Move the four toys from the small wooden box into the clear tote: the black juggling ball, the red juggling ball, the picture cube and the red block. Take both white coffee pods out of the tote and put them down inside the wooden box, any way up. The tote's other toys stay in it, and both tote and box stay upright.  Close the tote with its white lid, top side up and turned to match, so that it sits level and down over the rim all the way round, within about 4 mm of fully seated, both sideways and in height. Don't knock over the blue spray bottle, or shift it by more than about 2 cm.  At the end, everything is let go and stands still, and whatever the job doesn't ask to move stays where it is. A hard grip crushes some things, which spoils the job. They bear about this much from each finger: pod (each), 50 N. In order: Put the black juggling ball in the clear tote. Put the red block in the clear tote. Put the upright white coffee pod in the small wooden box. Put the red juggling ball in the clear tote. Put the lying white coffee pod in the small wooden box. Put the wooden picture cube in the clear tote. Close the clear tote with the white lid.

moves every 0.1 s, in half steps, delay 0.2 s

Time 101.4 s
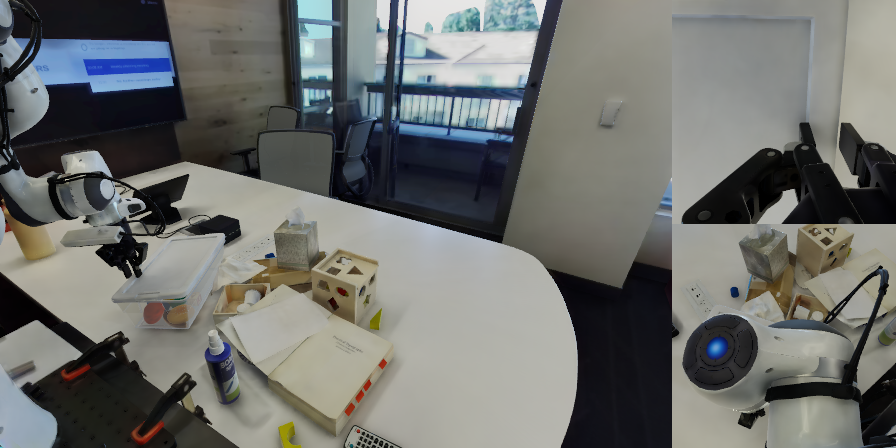C527 R357639444509600499400509502026e365485373

R496500497
hold
hold
hold
hold
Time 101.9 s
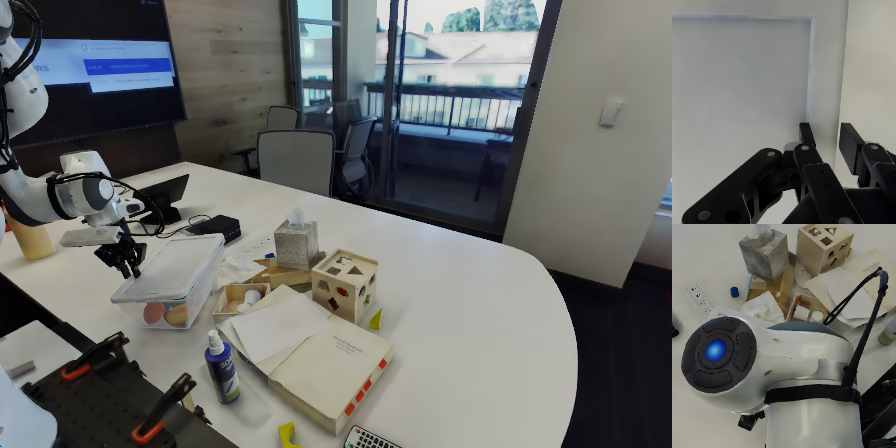C527 R356639443509600499400509501026e365485373

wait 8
R504496499
R507492497
R509492495
R509492493
R507492493
R508492491500500502490
R506492491501500506490
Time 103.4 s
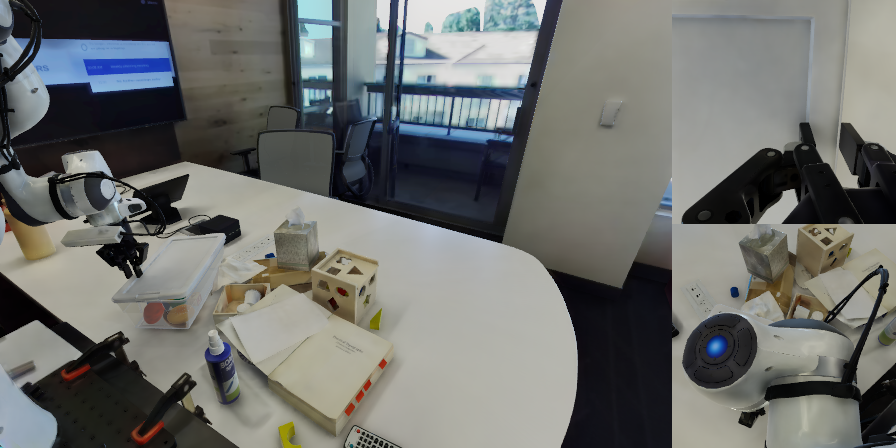C527 R357639444509600499400509502026e365485373

R506492491501500508490
R506492491500498510490
R504492490502498512490
R504494490502498512490
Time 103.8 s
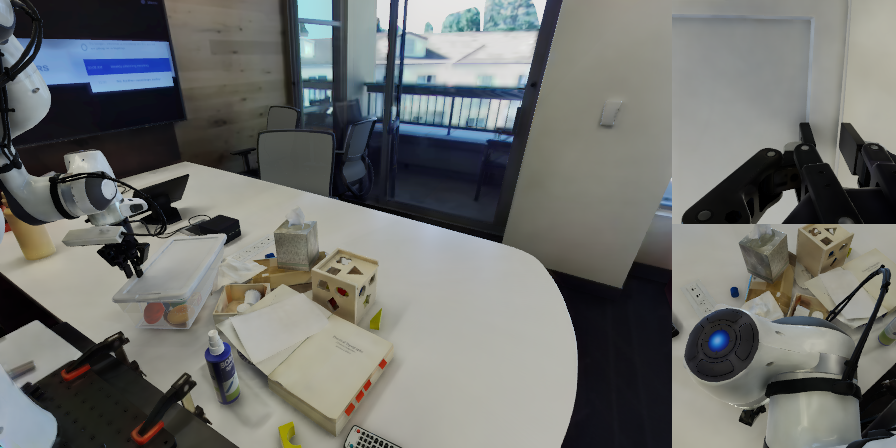C527 R358639444508600499400508503026e366485373

R502494490502498512490
R501494492502498511490
R499494492503498507490
R497496493
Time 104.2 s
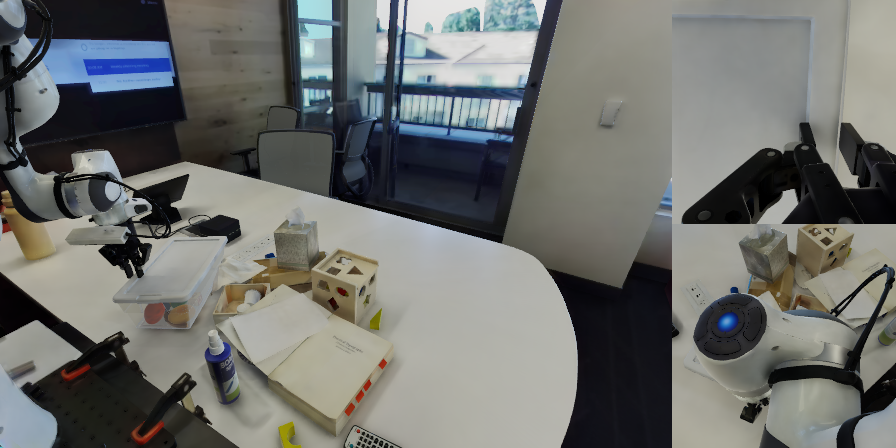C527 R358639443504600498400504503026e369484373

R495498495
R493496495
R493496495
R493496495
R493496495
R493496495
R494496497
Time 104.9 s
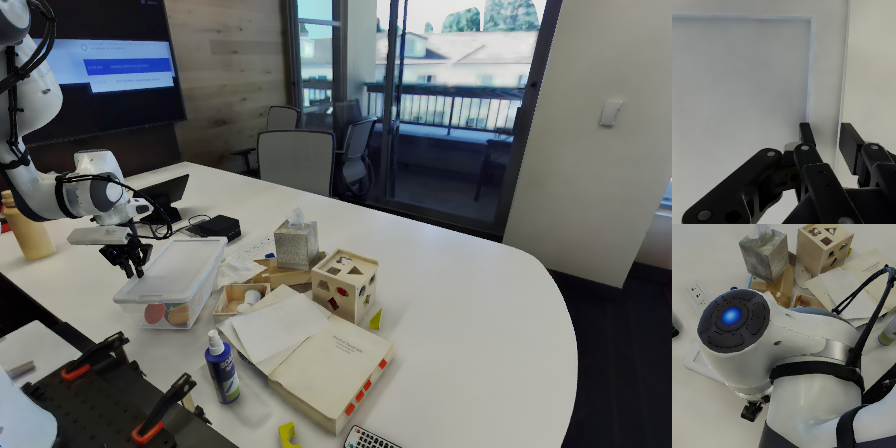C527 R358639443502600498400502502026e371484374

R498496498
R500494500
R502496502
R502496502
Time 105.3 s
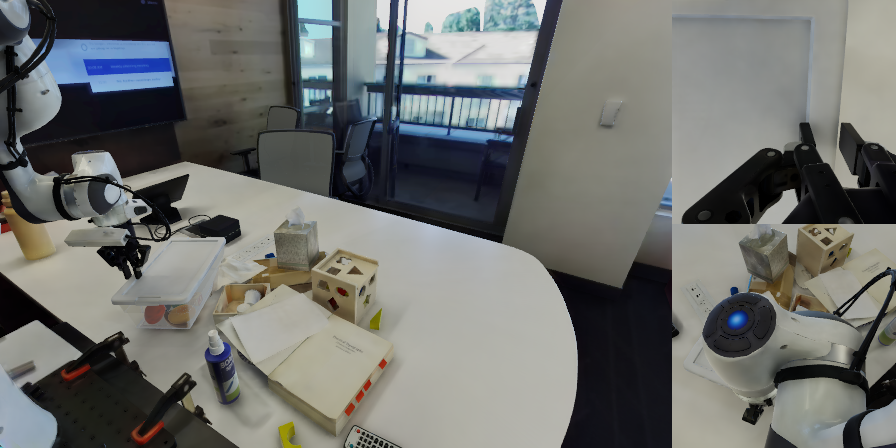C527 R357639442501600499400501502026e371484373

hold
hold
hold
hold
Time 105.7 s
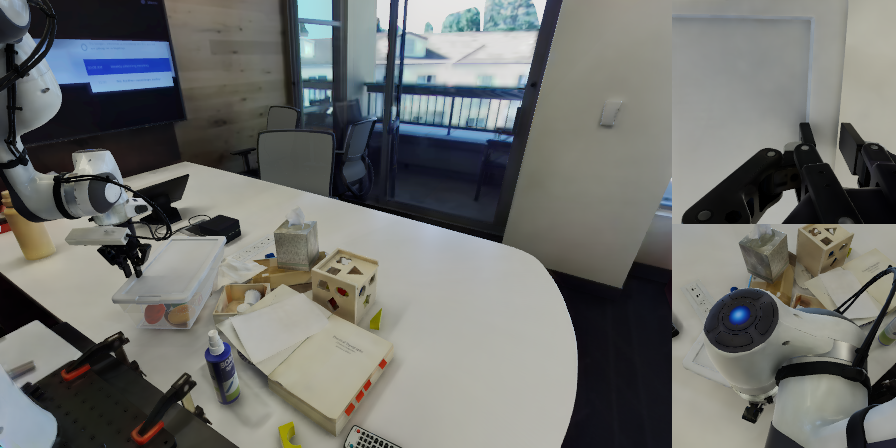C527 R358638443501600500400501502026e371483373

R500506500
R500510500
R500510500
R500510502
R500510502500502500520
R500510502500502500520
R500510502500500500520
R500510502498500500513
R500494502498500500505
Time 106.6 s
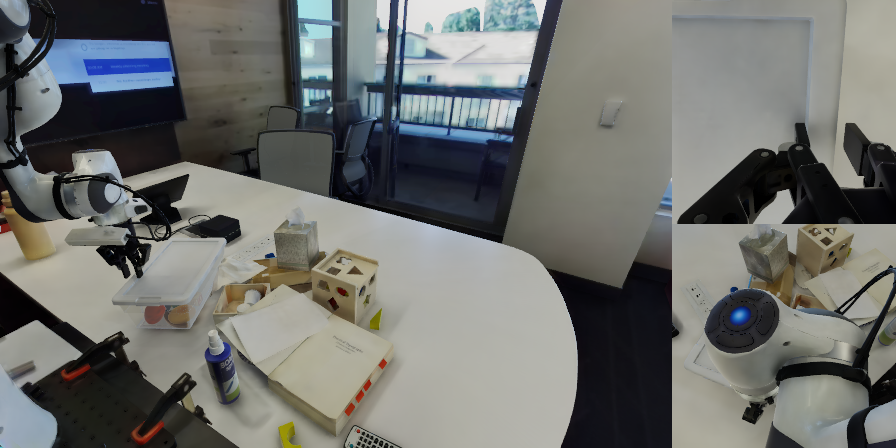C527 R358638442500600500400501502037e371483373

R500480502
R506446499
R512414498
R545390483498500500540
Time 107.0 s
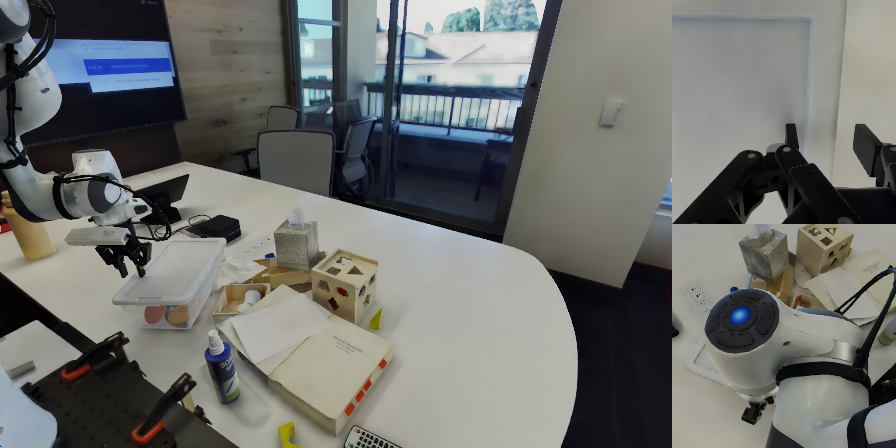C527 R358638442500600500400500502046e371483373

R577380466496500497540
R608384449496500497539
R628392440496500497530
R624406438496500497522
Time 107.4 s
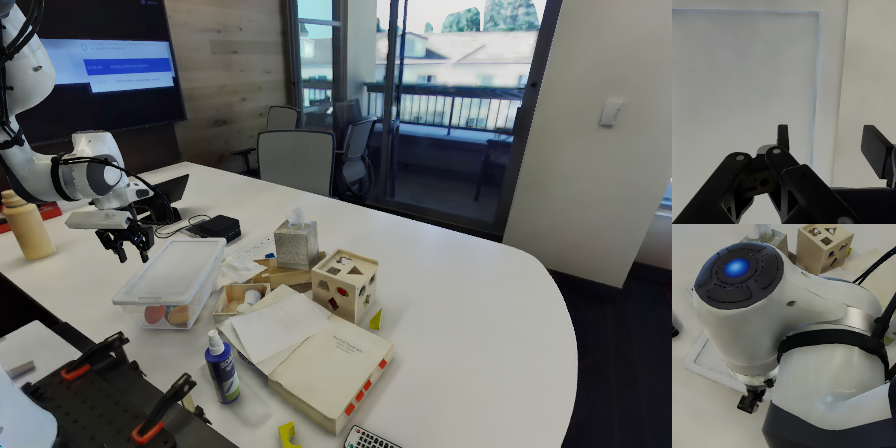C527 R363626443500600501400500502061e375475366

R616416438496498499514
R592430446496498499505
R575440454
R549454464
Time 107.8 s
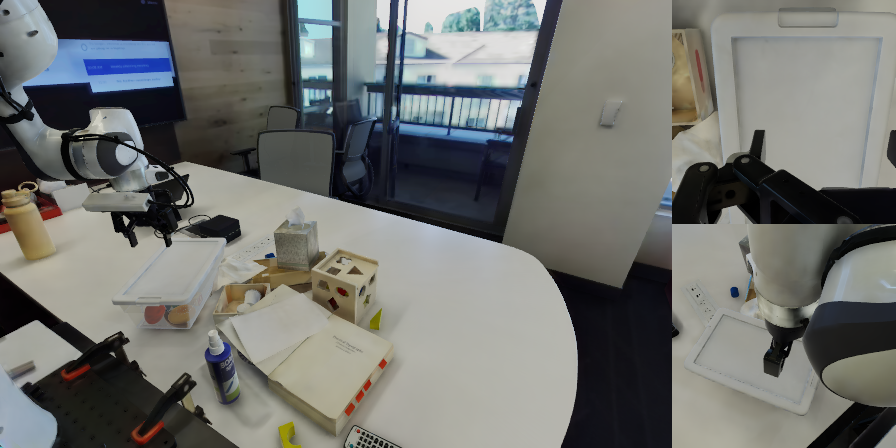C527 R381613438500600501400500503088e382466355

R533466471
R518476479
R509484483
R506488487
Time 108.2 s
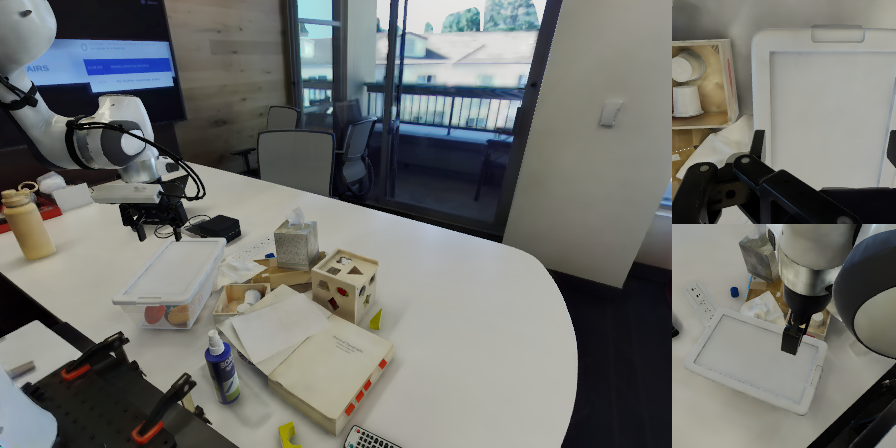C527 R389608434500600501400500503087e385462349

R506490489
R506490491
R506490491
R505490493
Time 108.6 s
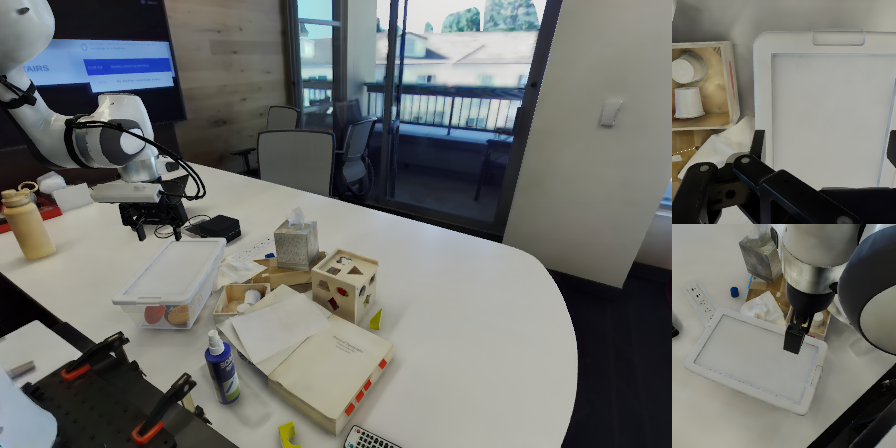C527 R389607433500600501400500502087e386462348

R505492497
R502496498
hold
hold
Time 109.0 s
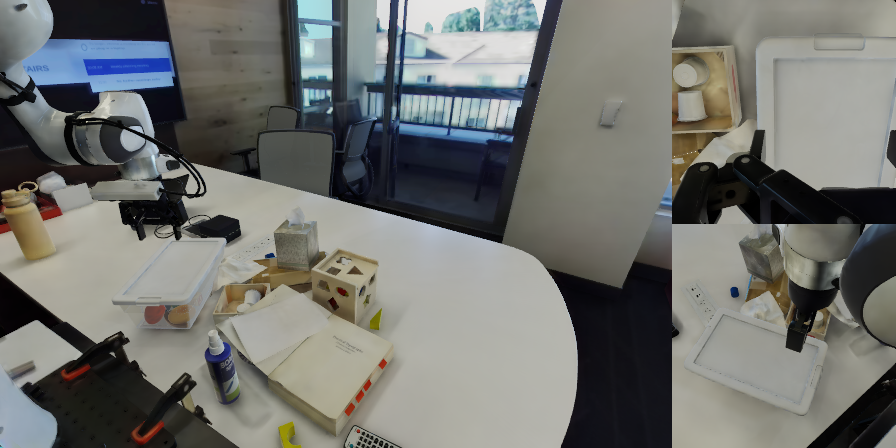C527 R390606432500600500400500503087e386461347

hold
hold
hold
hold
